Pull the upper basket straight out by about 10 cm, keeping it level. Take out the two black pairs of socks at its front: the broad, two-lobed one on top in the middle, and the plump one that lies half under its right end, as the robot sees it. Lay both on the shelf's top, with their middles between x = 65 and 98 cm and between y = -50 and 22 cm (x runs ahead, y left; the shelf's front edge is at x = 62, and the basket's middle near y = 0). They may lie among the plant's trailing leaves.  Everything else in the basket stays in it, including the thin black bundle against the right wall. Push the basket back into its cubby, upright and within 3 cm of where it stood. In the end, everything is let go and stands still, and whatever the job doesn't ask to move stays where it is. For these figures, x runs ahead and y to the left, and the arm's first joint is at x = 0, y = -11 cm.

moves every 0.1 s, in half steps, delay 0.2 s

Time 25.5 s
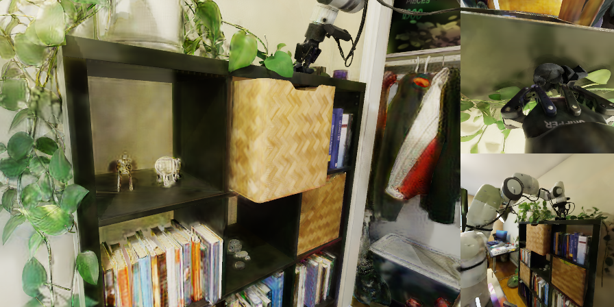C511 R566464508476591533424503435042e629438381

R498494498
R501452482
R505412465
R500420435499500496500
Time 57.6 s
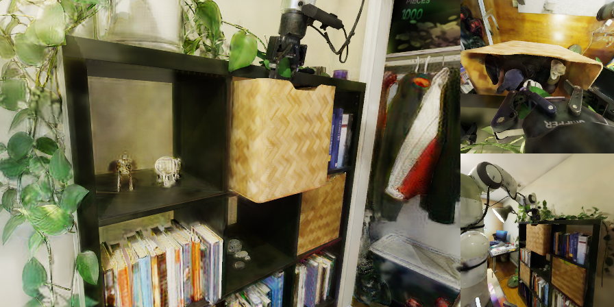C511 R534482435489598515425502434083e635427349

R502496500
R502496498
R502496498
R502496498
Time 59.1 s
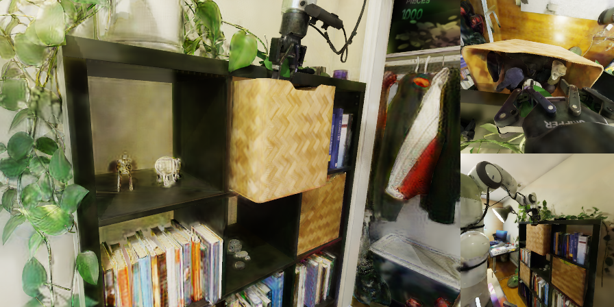C511 R536481435490598515431504428065e635427348

R522496474493448491483
R522496474493448491494
R520496473493446491500
R520498475491446493500
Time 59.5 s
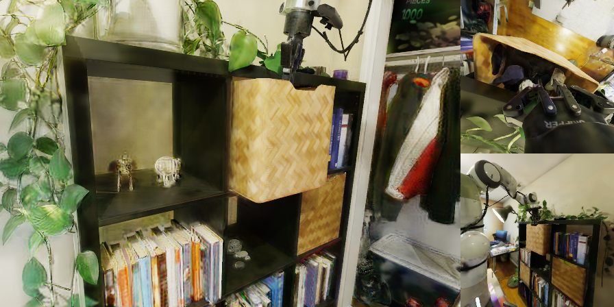C511 R539481434492599513451507413032e636427348

R518498475491446493500
R517500477491448493500
R517500477491448493500
R515502477491448493500
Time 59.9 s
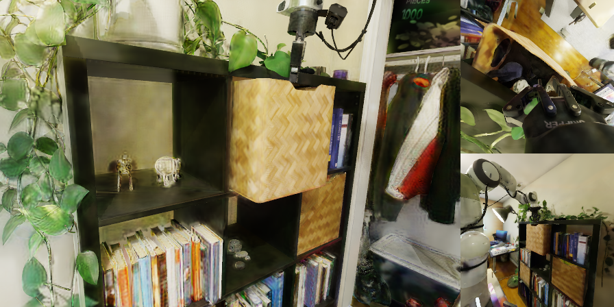C511 R543481432495599509475508403033e637427347

R513502478491446495500
R511502480491446497500
R511502480491446497500
R511506480491446497500
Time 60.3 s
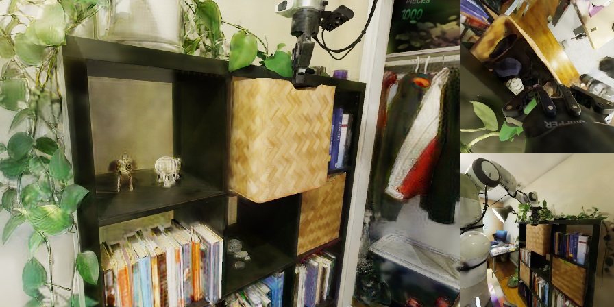C511 R546482430497600507502507400033e637426347

R511508480491446497500
R511510480492446499500
R511510480492446499500
R509510480490448500500
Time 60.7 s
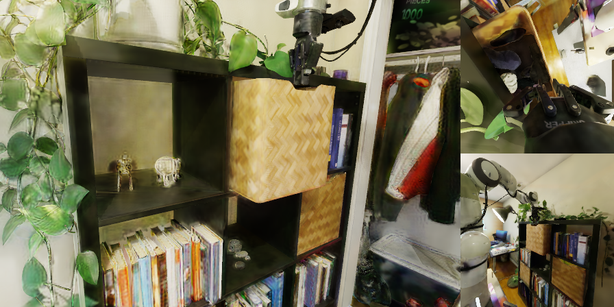C511 R547483430499600505528505404033e638426347

R509510480490448498500
R505522483492462499500
R502536486492476501500
R500548486494486503500
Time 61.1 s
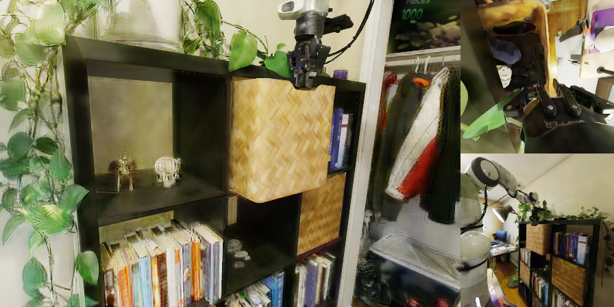C511 R549484429500600503552502414033e638426347

R496556490497492505500
R493542491497496507500
R493526491497498507500
R493508493497498507467
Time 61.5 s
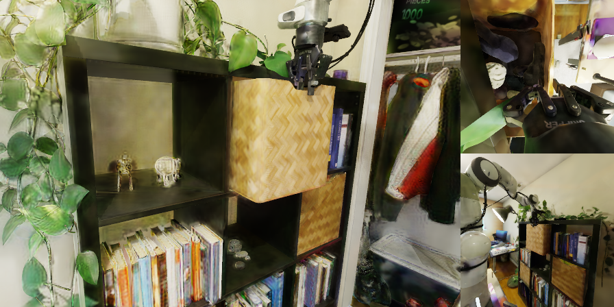C511 R551491428502600501558499418033e638426347

R491498493499498506467
R491496493499498506470
R489498494499498506480
R491500495499498506490
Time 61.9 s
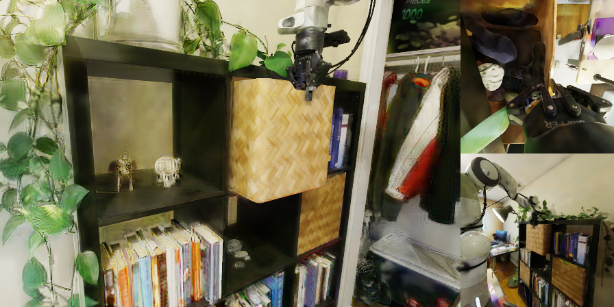C511 R551493428502600501558499419014e638426347

R491500497499500504494
R491500497499500504494
R491500497498500502494
R493500497
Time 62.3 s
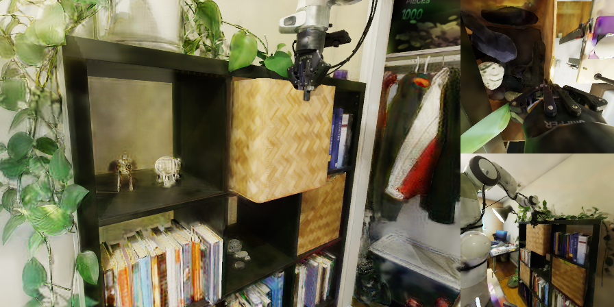C511 R551493427501600500558500419006e639426346

R493500497
R493500497
R493500497
R497492492
R500484488
R505478479
R512474472
R519472467
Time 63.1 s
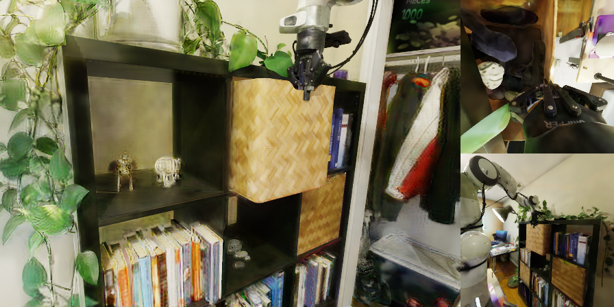C511 R550493427500600500558500419006e639426346

R526472462
R532472459
R536472458
R535472464
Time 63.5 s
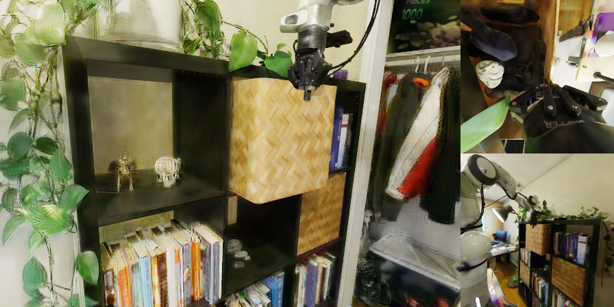C511 R550493425499600499559500419006e640426345

R533472467
R534472470
R532472473
R531472477
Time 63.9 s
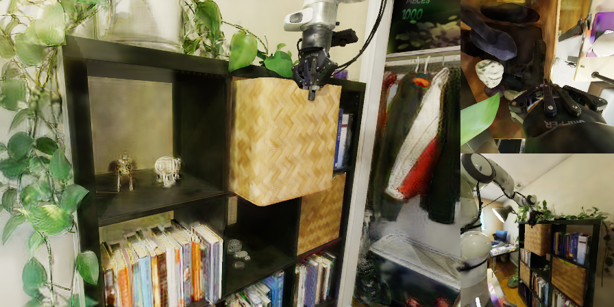C511 R552493421499600498559500419006e643426342

R529472477
R529472477
R527472480
R526472484
